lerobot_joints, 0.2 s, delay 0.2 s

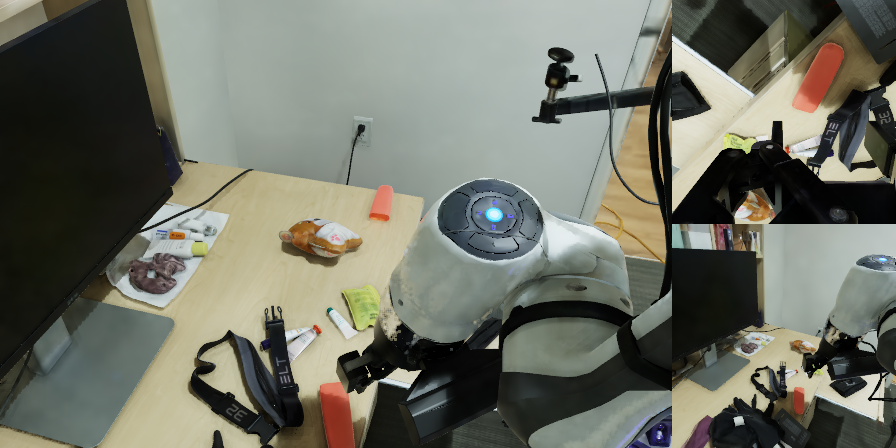R joints -43 -17 45 -169 -13 172 57, 396 -29 196, 26 -22 -94, 65 76 0, 63. Camera 284 386 779, 29 -71 -64, -92 -38 0
{"j1.pos": -43.0, "j2.pos": -17.2, "j3.pos": 45.5, "j4.pos": -168.7, "j5.pos": -12.8, "j6.pos": 172.0, "j7.pos": 57.0, "grip.pos": 72}

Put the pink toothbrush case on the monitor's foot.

{"j1.pos": -87.9, "j2.pos": -24.0, "j3.pos": 93.6, "j4.pos": -158.2, "j5.pos": -10.2, "j6.pos": 177.1, "j7.pos": 79.6, "grip.pos": 72}
